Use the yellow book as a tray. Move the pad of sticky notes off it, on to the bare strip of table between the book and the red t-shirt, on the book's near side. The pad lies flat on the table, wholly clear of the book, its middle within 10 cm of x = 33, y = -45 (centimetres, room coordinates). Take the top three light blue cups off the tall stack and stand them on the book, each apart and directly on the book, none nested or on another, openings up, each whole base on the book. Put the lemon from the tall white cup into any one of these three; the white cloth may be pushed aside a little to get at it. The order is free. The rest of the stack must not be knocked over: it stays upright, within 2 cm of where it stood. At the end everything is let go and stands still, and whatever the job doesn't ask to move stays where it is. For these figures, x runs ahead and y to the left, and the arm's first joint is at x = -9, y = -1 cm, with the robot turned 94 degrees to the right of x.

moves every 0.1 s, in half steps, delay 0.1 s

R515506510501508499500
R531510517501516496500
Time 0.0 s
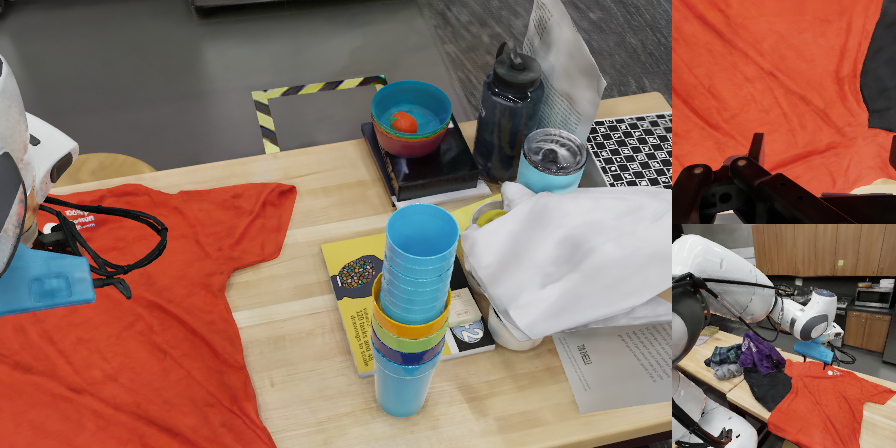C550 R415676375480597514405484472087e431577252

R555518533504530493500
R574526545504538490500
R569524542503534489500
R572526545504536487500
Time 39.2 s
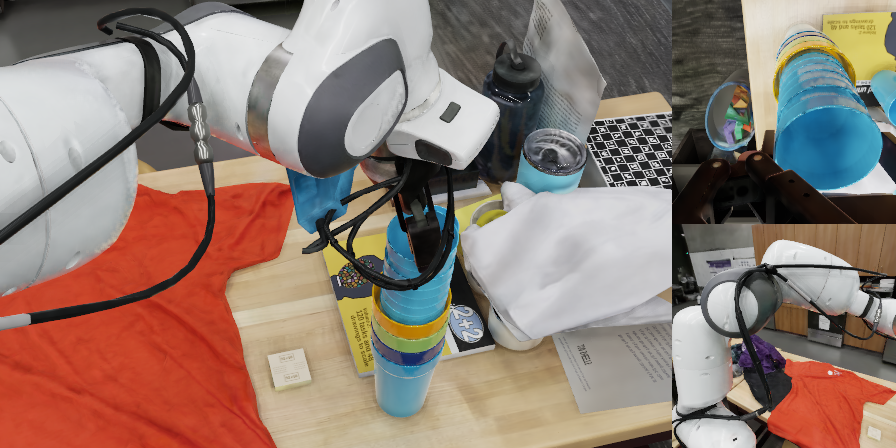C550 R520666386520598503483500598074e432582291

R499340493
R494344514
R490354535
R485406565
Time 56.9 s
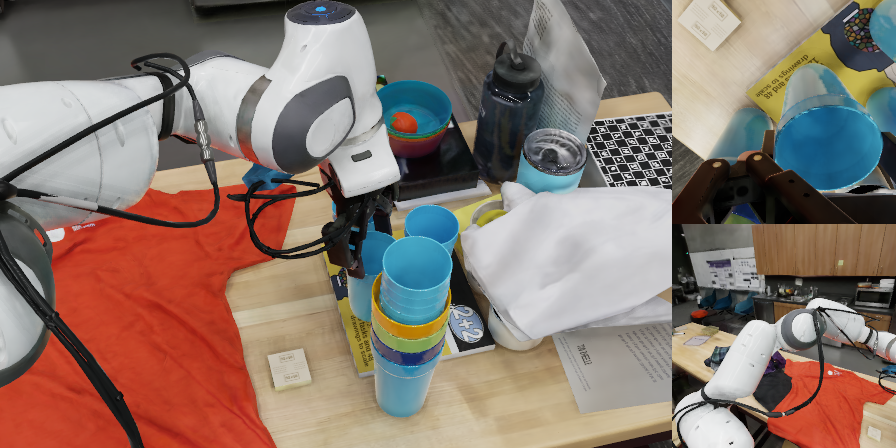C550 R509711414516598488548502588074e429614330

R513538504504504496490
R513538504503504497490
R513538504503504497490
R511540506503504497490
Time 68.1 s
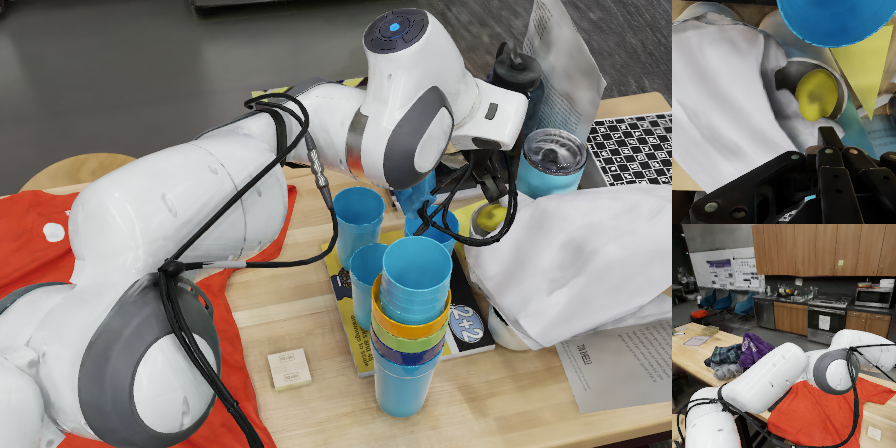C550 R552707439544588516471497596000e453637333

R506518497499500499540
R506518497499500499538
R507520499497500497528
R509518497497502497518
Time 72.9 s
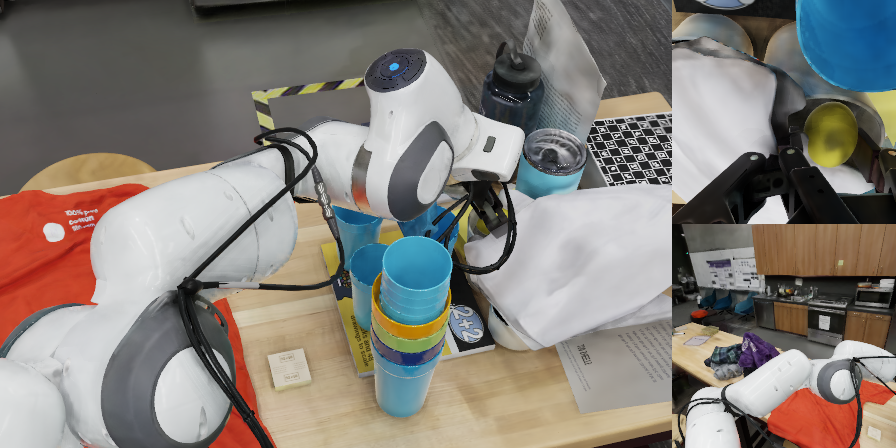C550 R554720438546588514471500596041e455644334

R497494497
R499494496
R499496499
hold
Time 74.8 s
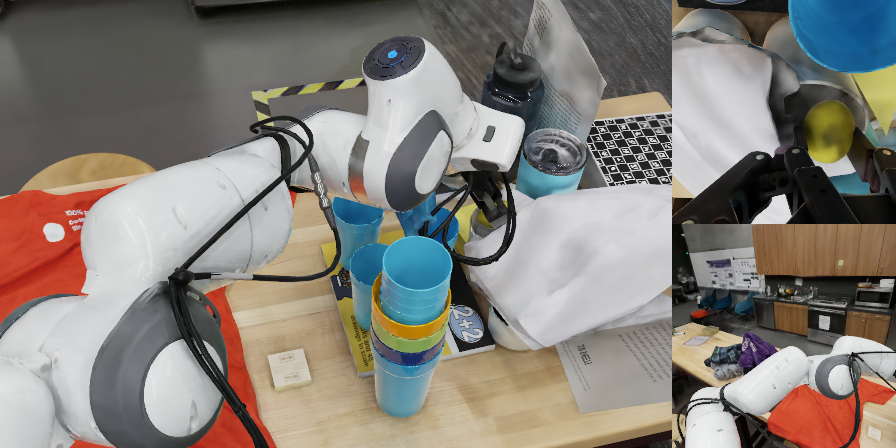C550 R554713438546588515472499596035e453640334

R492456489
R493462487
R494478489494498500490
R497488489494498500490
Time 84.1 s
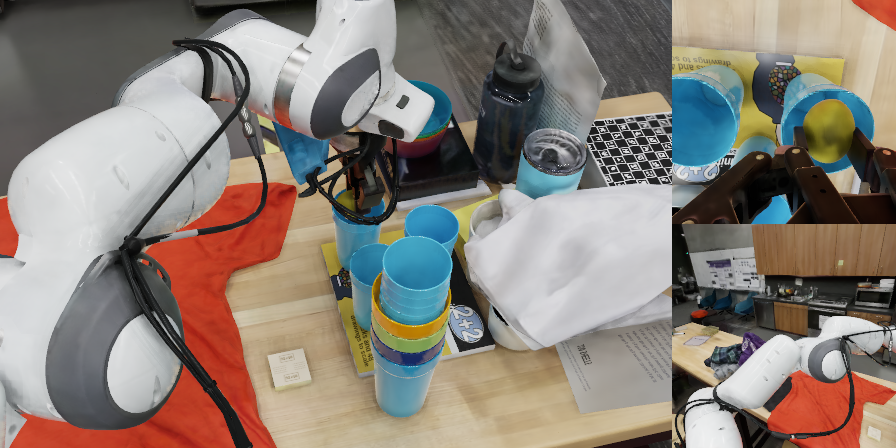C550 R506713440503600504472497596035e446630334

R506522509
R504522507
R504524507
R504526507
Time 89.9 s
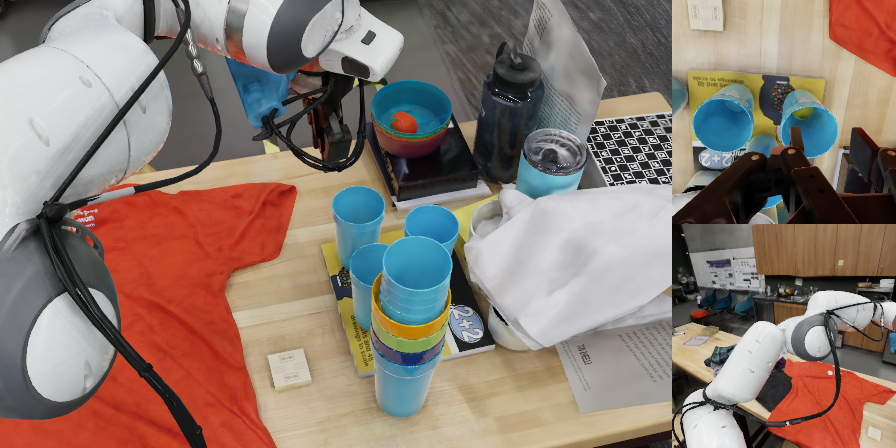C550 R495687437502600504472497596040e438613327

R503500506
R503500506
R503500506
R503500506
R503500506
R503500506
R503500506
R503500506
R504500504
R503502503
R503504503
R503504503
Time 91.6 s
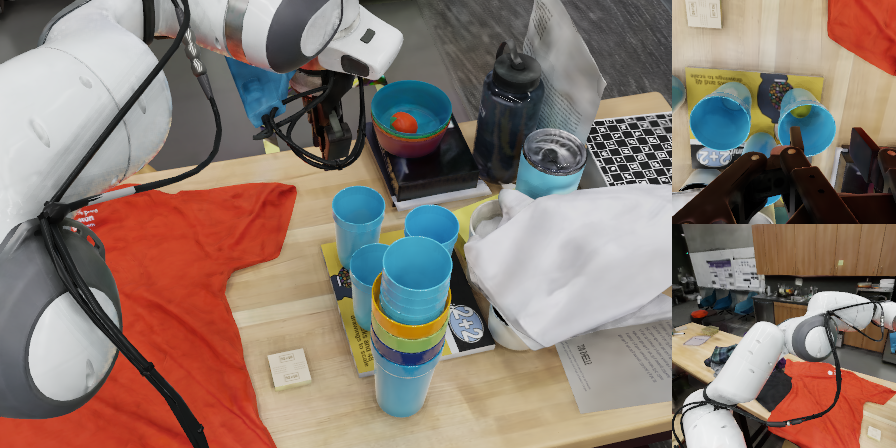C550 R496687438503600504471497596040e438614328

hold
hold
hold
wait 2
R497500497501500501540
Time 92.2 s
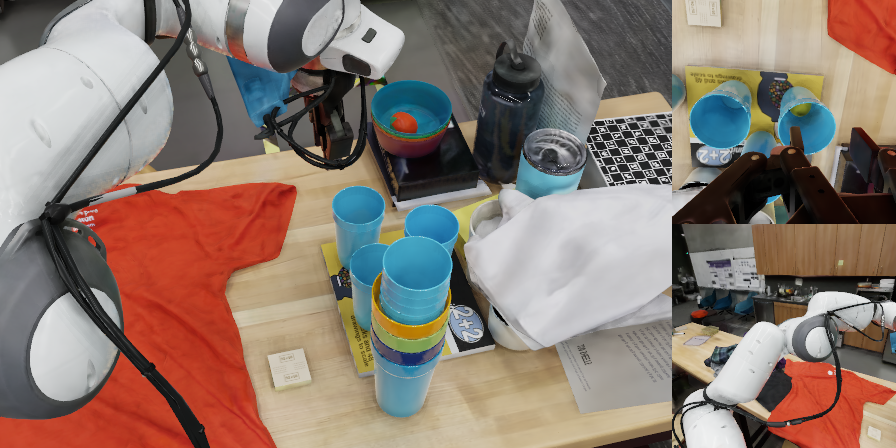C550 R496687438503600504471497596040e439614328

R497500497501500501540
R497500497501500501540
R497500497501500501534
R497500497501500501525
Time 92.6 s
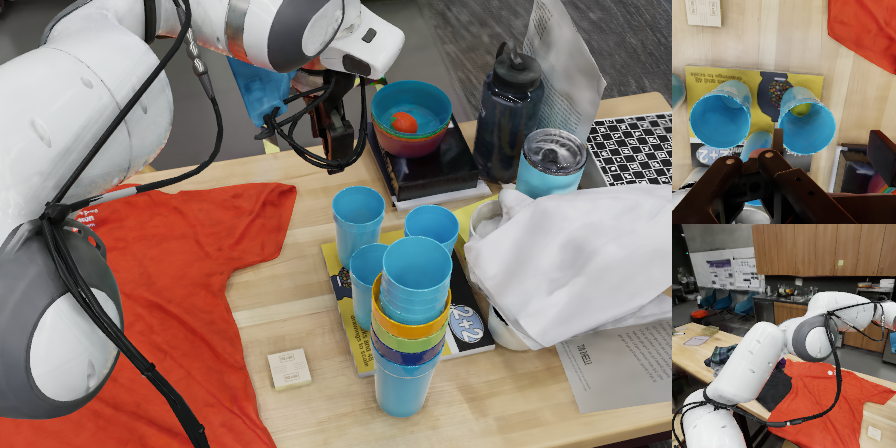C550 R496687438503600504471497596072e439614328

R497500497501500501515
R497500497501502501505
hold
hold
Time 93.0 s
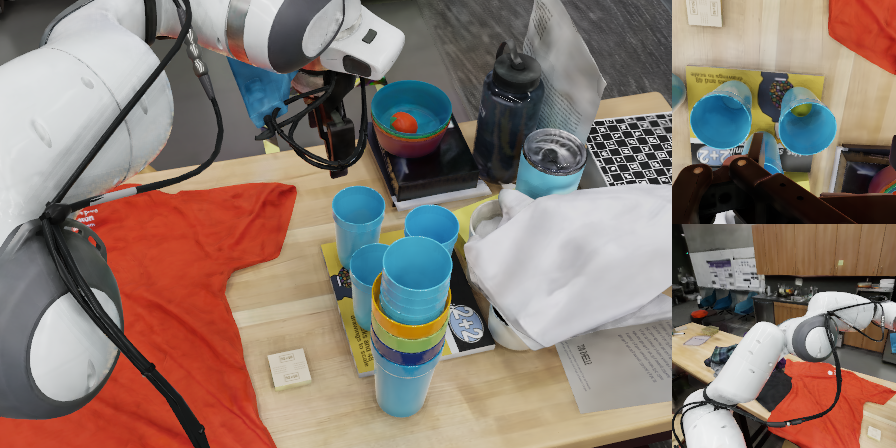C550 R496688437503600504471497596088e439614328

R497498500
R494496500
R494496500
R494498500
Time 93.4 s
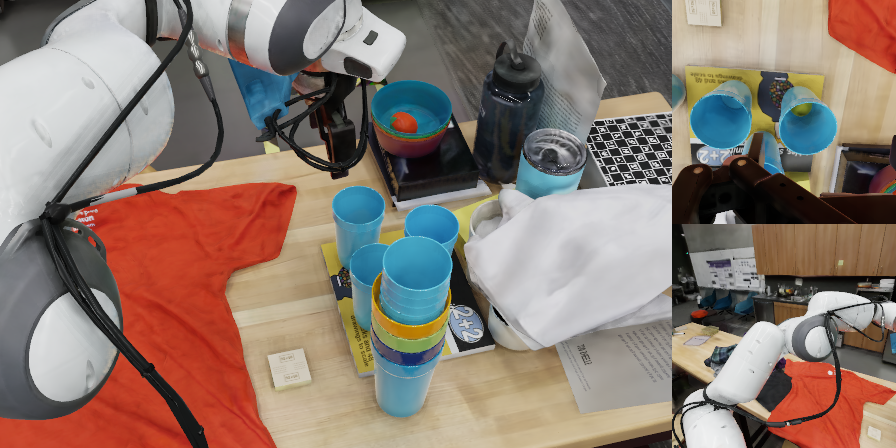C550 R496687437503600504471497596088e439614328

R496500501
R496500501
hold
hold
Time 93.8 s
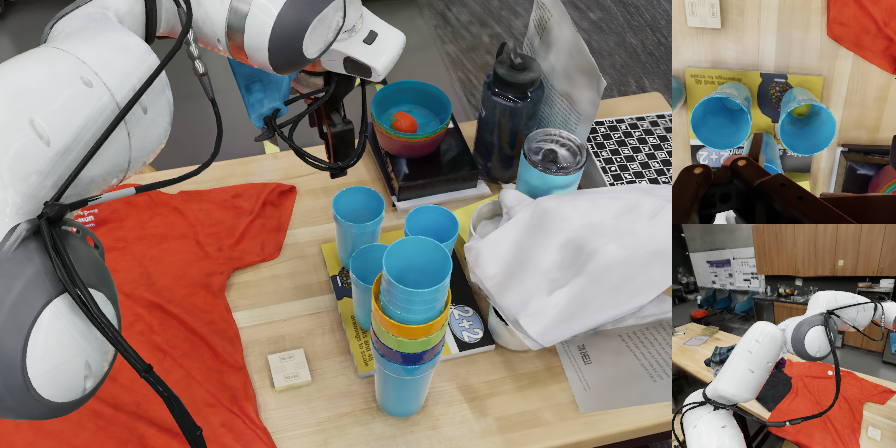C550 R496687437503600505472496596088e438613327

hold
hold
hold
hold
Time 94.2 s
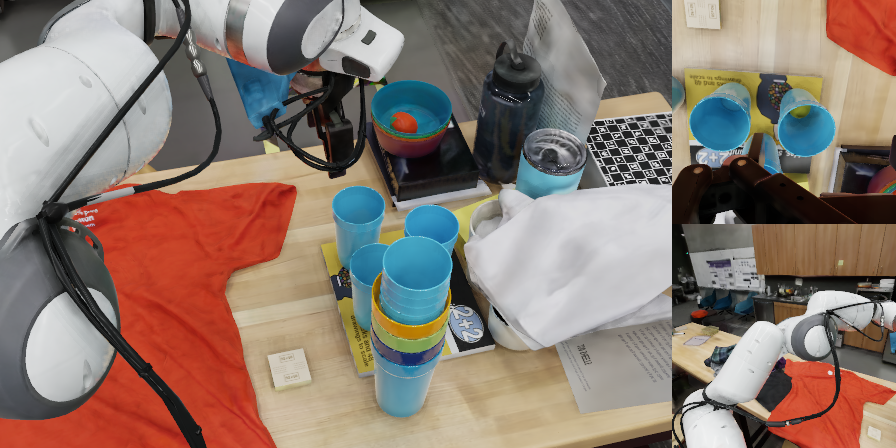C550 R495687437503600505471496596088e438613327

hold
hold
hold
hold
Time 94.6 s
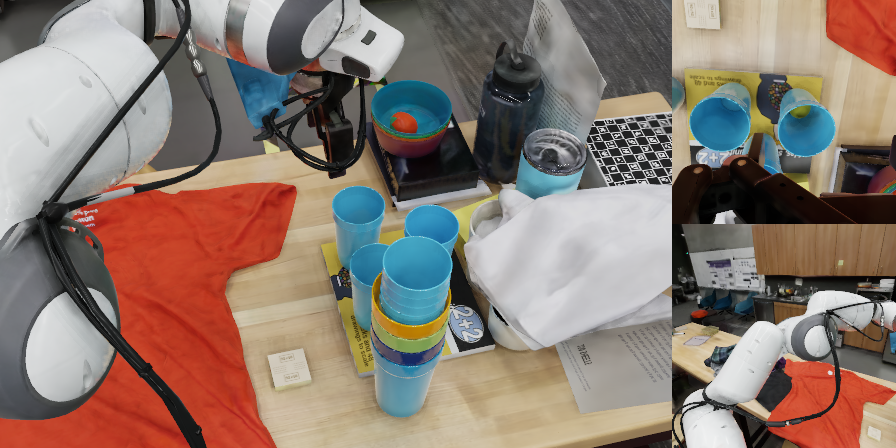C550 R495687437503600505472496596088e438613327

hold
hold
hold
hold
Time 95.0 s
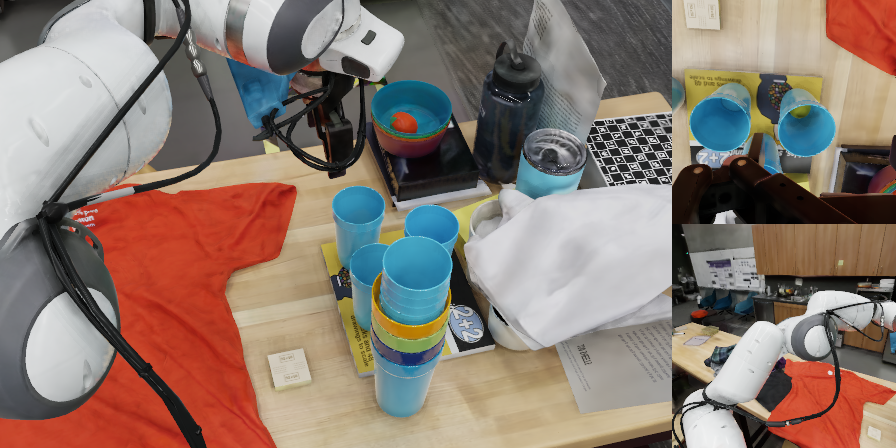C550 R495687437503600505472496596088e438613327

done
